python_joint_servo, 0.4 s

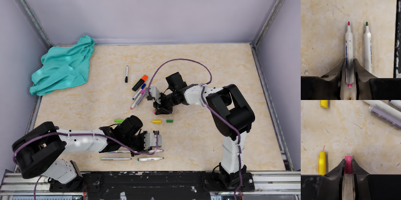R joints 29 111 63 -12 -41 -50, 317 -28 19, 0 75 -66, 100 -2 -2, 11. L joints -56 85 31 4 23 26, 131 12 22, -1 -70 -71, -100 0 1, 12. Camera -156 -26 969, 49 2 -87, 0 -100 -3
right.servo_j([0.503, 1.945, 1.092, -0.210, -0.708, -0.868])
right.gripper.move(0.011)
left.servo_j([-0.977, 1.492, 0.540, 0.065, 0.394, 0.448])
left.gripper.move(0.012)

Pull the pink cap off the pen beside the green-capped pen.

right.servo_j([0.503, 1.945, 1.092, -0.210, -0.709, -0.868])
right.gripper.move(0.024)
left.servo_j([-0.978, 1.487, 0.535, 0.064, 0.393, 0.447])
left.gripper.move(0.023)
